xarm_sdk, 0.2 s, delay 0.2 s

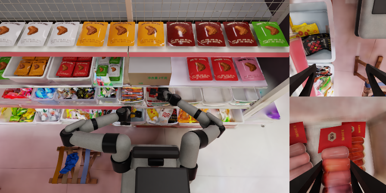R 512 -42 482, 43 41 -80, 90 -15 41, 43. L 309 186 474, 1 0 -100, -100 0 -1, 89. Camera -106 33 1592, 47 2 -88, 2 -100 -1
right.set_servo_cartesian([511.6, -42.1, 481.6, 152.9, -25.4, 93.2])
right.set_gripper_position(410)
left.set_servo_cartesian([309.3, 185.9, 473.7, -179.3, 0.2, -90.1])
left.set_gripper_position(841)

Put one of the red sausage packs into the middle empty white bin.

right.set_servo_cartesian([496.6, -38.8, 522.6, 138.7, -13.1, 94.4])
right.set_gripper_position(0)
